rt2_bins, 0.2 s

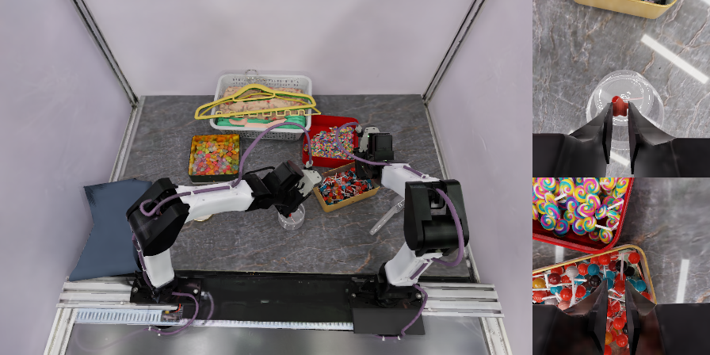R 386 -273 49, 64 9 -77, 14 -99 0, 15. L 246 -55 73, 32 -50 -81, -84 -55 1, 14. Camera -182 -24 989, 50 5 -87, 3 -100 -4

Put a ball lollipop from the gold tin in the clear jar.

0 127 128 127 127 129 127 210 128 128 122 129 129 128 255
